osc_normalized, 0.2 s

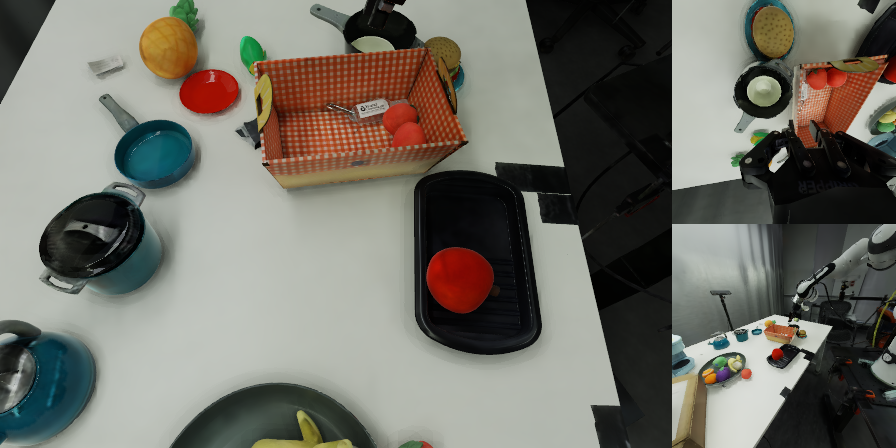R 544 -441 155, 38 10 -92, 29 93 23, 34. Camera 816 0 536, -20 -40 -89, -90 43 1

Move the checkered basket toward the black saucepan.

[-0.002, -0.003, 0.002, 0.000, 0.000, 0.000, 0.23]
